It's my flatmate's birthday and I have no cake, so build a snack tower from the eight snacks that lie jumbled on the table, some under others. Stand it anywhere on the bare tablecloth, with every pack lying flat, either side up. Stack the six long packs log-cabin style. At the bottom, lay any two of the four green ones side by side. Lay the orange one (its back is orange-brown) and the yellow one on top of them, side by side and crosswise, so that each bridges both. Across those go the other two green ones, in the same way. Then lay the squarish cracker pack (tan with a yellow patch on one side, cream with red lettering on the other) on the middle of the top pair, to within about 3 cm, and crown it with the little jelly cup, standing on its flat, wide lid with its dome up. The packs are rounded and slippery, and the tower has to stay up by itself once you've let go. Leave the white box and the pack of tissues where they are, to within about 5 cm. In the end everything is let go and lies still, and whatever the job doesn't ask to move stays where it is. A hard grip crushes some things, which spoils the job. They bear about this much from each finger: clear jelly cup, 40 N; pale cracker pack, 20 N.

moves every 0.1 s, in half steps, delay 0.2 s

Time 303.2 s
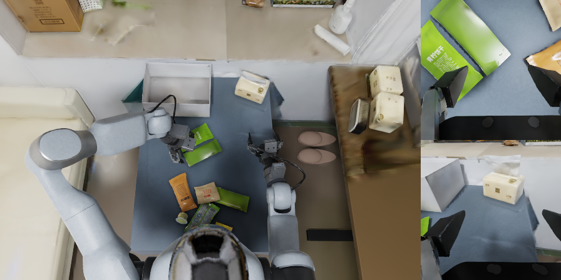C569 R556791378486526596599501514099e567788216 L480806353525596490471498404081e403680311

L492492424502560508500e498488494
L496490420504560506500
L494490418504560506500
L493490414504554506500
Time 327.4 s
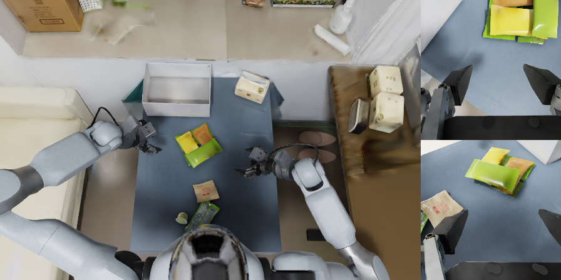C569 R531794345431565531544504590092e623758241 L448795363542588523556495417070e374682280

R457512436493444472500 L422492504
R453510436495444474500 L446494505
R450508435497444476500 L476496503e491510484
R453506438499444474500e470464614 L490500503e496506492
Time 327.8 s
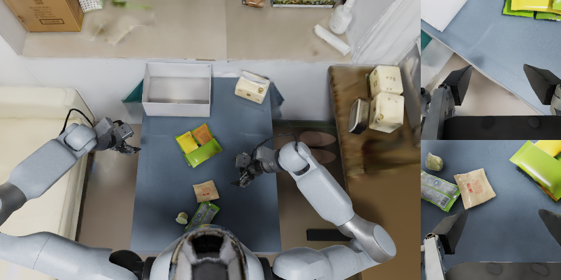C569 R522796331438578500507506600092e625749262 L430794363542587526558497418070e368684268

R453508436503444474500e464456614
R455510436507444474500
R452510430507442474500
R450508431509442476500e432436616
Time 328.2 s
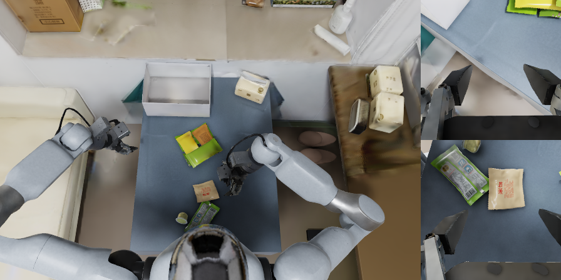C569 R512798319457588479470508595092e618744284 L427794364542587527558497418070e367685267

R456510434513442475500
R460512434515442475500
R461510438515446479500
R465510444515450483500 Le506486504
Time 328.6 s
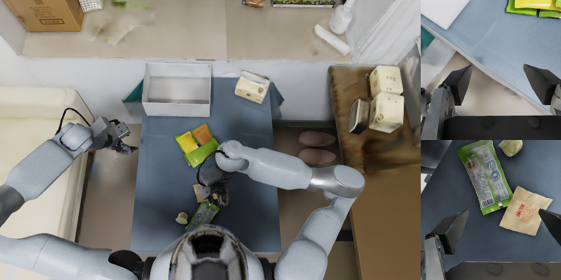C569 R502800305483595474436510577092e603734306 L427794364542587527558497418070e367685267

R476508459511464487500e419442554 Le506486504
R484504471510476491500e438446539 L498496502
R497502490506490494500
R502500494
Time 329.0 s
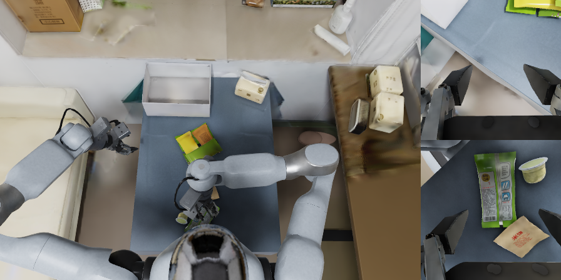C569 R495801296500598480418511556092e586723319 L427794363542587526558497418070e368684268

hold
hold
hold
hold
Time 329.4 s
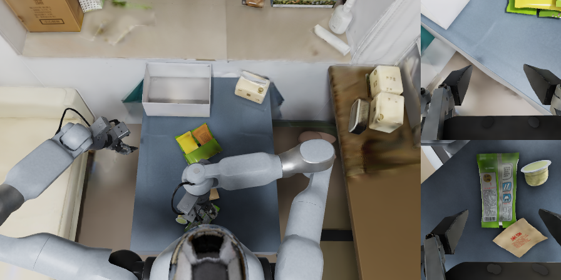C569 R495801295502598481416512553092e583720321 L427794364542587527558497419070e368684268

hold
R500522496496498500500
R502544494492498500500
R503570488488498499500e494512500
R505580486486498499500e488508503
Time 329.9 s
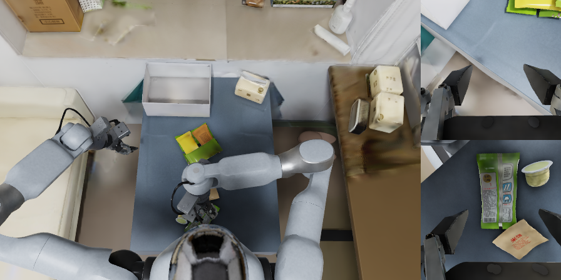C569 R495804294502598480416513552092e582721321 L427794364542587527558497419070e368684268

R509574487492498496500
R507562488
R501542488e486496505
R501530490e486484509
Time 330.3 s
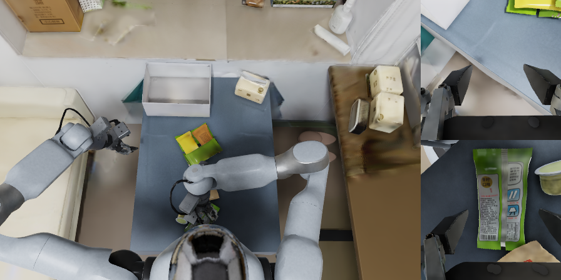C569 R496818292503596473415517550092e581724321 L427794364542587526558497419070e368684268

R502514500502498500460
R502506500500500500460
R500500500500500500460
R504504496500500500460
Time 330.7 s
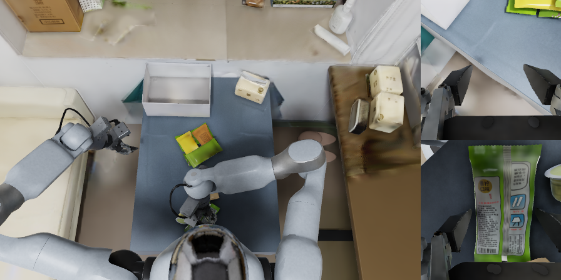C569 R496822290503596473415517550075e579723322 L427794364542587526558497419070e368684268

R504504498500500500460
R504504498500500500460
R509500487
R513498479
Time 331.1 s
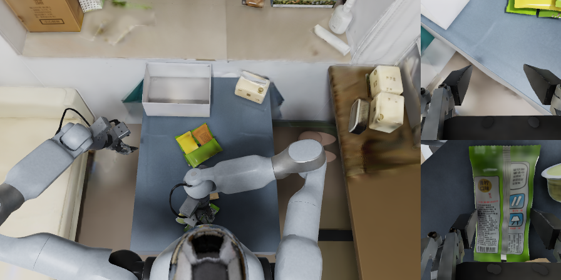C569 R496822290503596473415517550067e579723322 L427794364542587526558497419070e368684268

R515476477
R509456483e504454508
R502432498e501432510
R503422512
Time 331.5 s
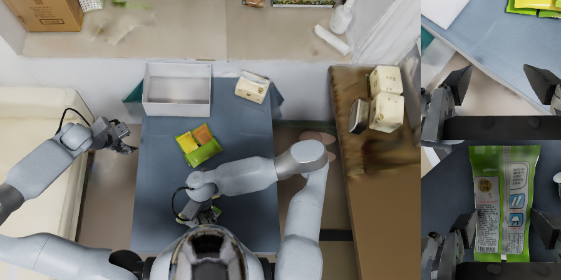C569 R498820287503596473415517550067e581721322 L427794364542587526558497419070e368684268

R496428530
R493436548e498428504
R488462573e490432505
R489482593
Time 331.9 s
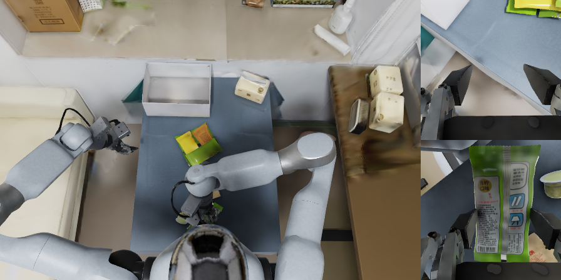C569 R498806290504596472415518550067e581709323 L427794364542587526558497419070e368684268

R491494591
R491494587
R492496567e478468505
R493496548e478464503
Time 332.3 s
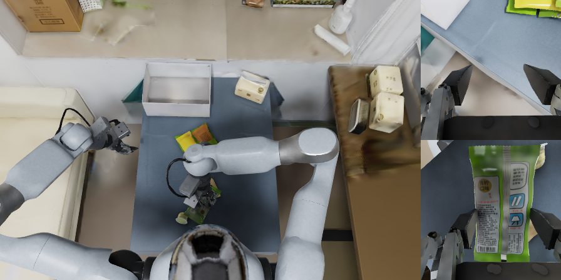C569 R496802305504596473415517549067e580700324 L427794364542587527558497419070e368684268

R499498526
R499500510
hold
hold
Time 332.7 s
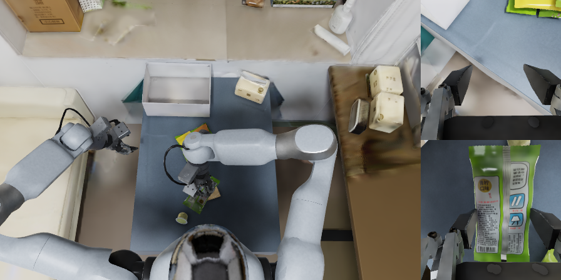C569 R495801313503596473415517550067e577696324 L427794364542587527558497419070e368684268

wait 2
R497500524500504500490
R494500546500508500490
R491500587500518500490
R486500613500524502490
R481498635500534502490e474502505
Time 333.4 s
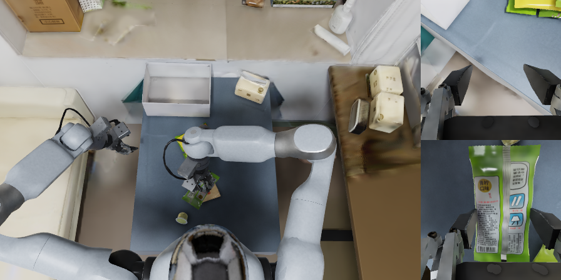C569 R495801320502596473417517553067e576696324 L427794364542587527558497419070e368684268

R481498639500538502490e466504508
R486500643502538502490
R488500643502538502490
R485502637502536502490
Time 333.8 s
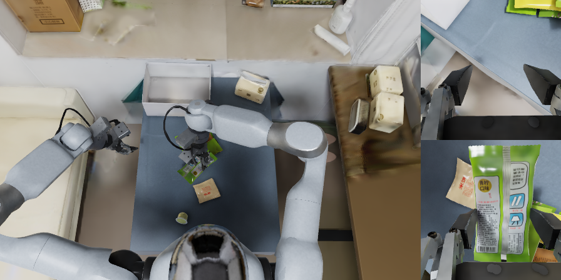C569 R491801344495596473430516570067e570698326 L427794364542587527558497419070e368684268

R485500635502534502490
R490522609500526502490
R493544589502518502490
R496560546500510500490
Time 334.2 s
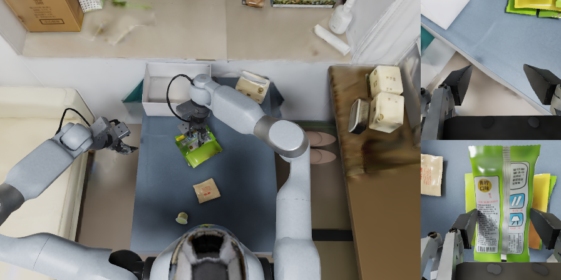C569 R488801370488596476447515584067e559704327 L427794364542587527558497419070e368684268

R503562522
R496546502
R488532495
R490514497498500502514
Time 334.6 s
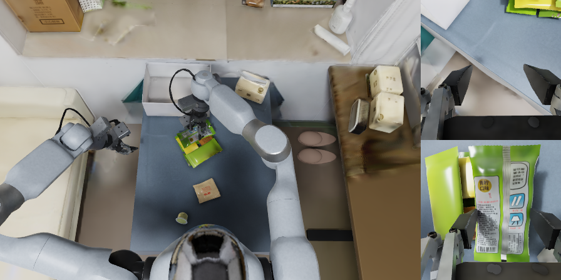C569 R489812379488597478452514587067e551716327 L427794364542587527558497419070e368684268

R494506496498500502510
R496500496498500502508
hold
hold
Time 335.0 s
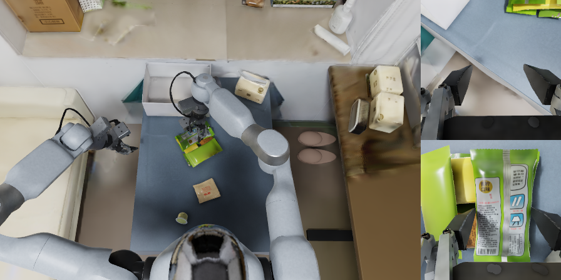C569 R487815379486596477452514587075e551722326 L427794364542587527558497419070e368684268

hold
R500482500
R500464498
R509442478498504504500
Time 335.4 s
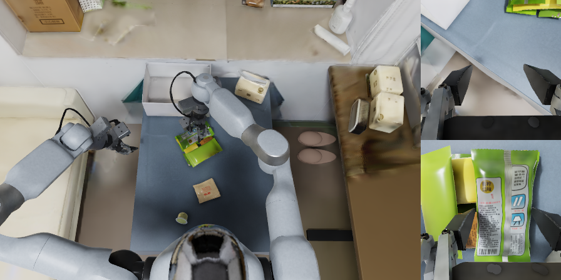C569 R487815379486596477452514587076e552722326 L427794364542587527558497419070e368684268

R520434455496506508500
R536452418493508516522e642466488
R536472388489512523522e659478470
R555496371487514521517
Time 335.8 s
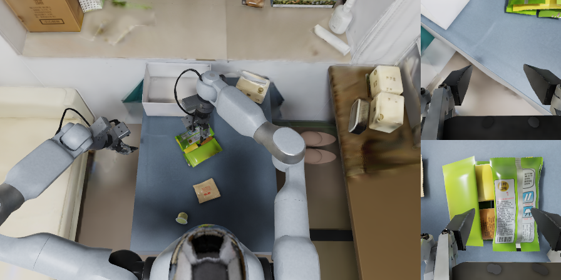C569 R490804373480595475456514589078e565718325 L427794364542587527558497419070e368684268

R549504367487514525506
R543506366487514527500
R543508368489514527500
R540508378491512522500
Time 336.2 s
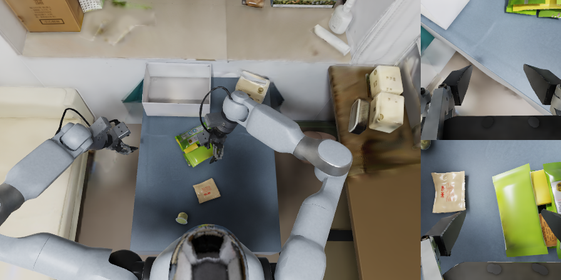C569 R500803351462588472465514593097e596719315 L427794364542587527558497419070e368684268

R536508388493510518500
R524502419497504514500
R517502443498502508500
R505498474
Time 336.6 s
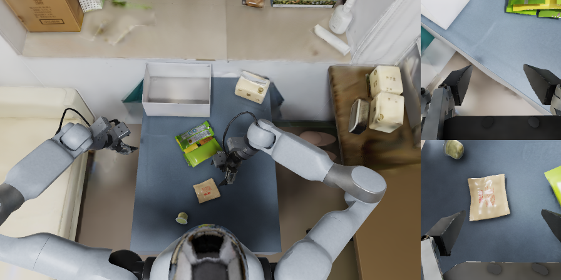C569 R508805329447580472472515595097e617725297 L427794364542587527558497419070e368684268

R501498488
R498498496
hold
hold
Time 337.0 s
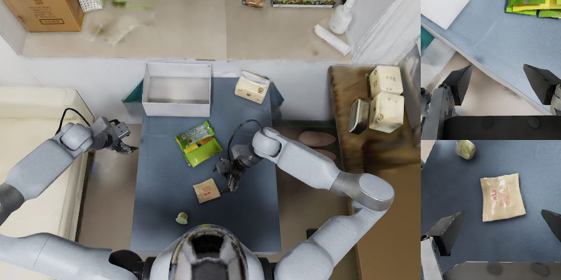C569 R510805324445579472472514595097e621725292 L427794364542587527558497419070e368684268

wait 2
R490518495506496500500
R477536489514492499500
R465556476520488497500
R456568470524484497500
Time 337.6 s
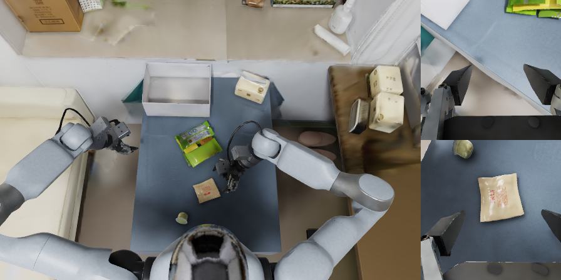C569 R509807325445580474471511595097e621726292 L427794364542587527558497419070e368684268

R460562470514488499500
R467550476504494500500
R479538489
R486528493
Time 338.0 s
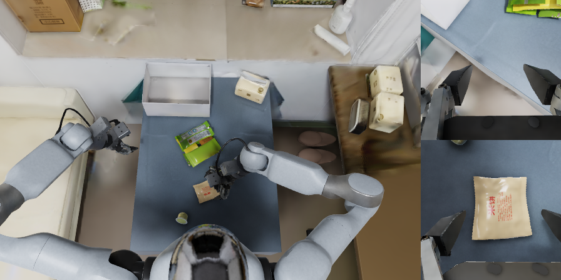C569 R501819321448583481464499593097e617730295 L427794364542587527558497419070e368684268

R496518498498500500495
R500508498498500500495
R502504500500500500490
R500502498500500500490
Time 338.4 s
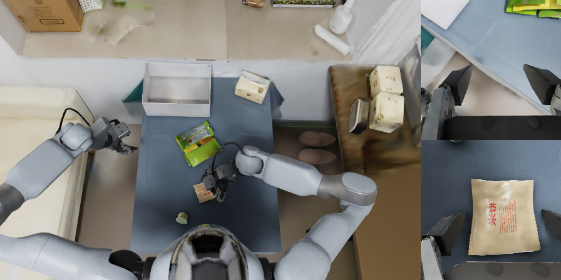C569 R498823319448583481464499593096e615733296 L427794364542587527558497419070e368684268

R500502498500500498490
R502502498500500498490
R500502498500498500490
R500500500500498500490
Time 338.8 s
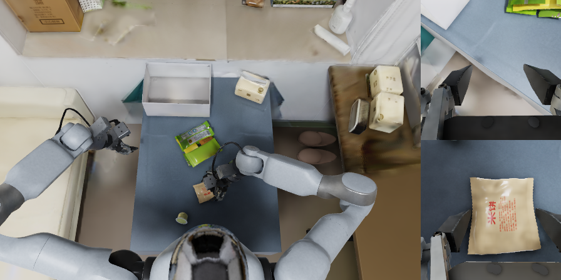C569 R498823320448583481464499593084e615733296 L427794364542587527558497419070e368684268

R500502502500500500490
R500500502500502500495
R500500502500500500495
R500482500500500500495
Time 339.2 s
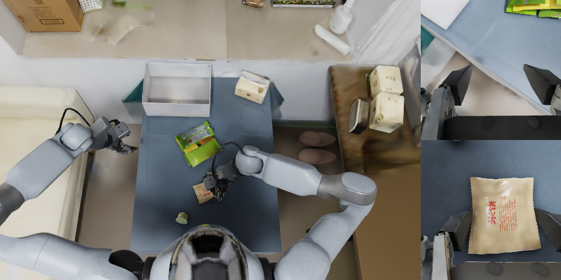C569 R498823319448583480464499593081e615733296 L427794364542587527558497419070e368684268

R500462500500500500505
R498424502
R498400502
R496406504
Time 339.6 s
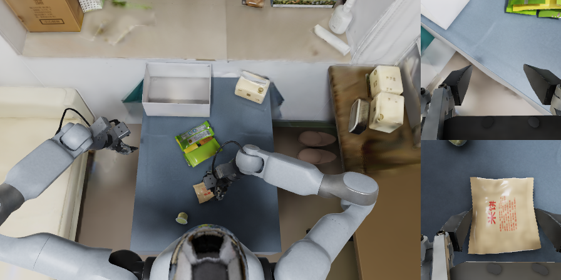C569 R499819319449583480464500593081e616731296 L427794364542587527558497419070e368684268

R496424502
R498460500
R498482500
hold
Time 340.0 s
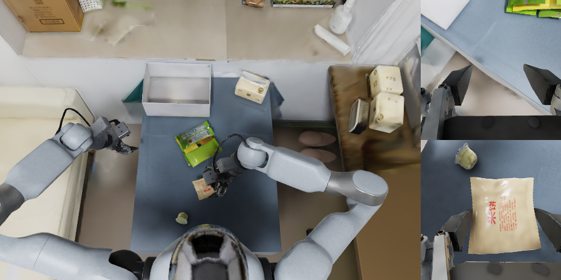C569 R498803319448583480464500593081e618725296 L427794364542587527558497419070e368684268

hold
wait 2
R497496518500510500500
R496494538500520498500
R493492560500538496500
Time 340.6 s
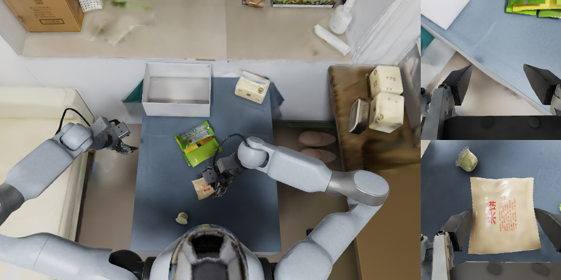C569 R498802320448583481465500594081e618725296 L427794364542587527558497419070e368684268

R490492573500550496500
R488490573500554496500
R486490567500556496500e477362555
R502496570499558488500e465356558
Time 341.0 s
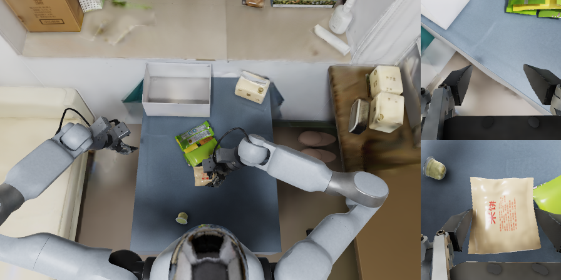C569 R497800332446584496494501600081e617724297 L427794364542587527558497419070e368684268

R508502568497560486500e458398546
R505500566497558488500
R499498560498556492500
R493496564496556496500
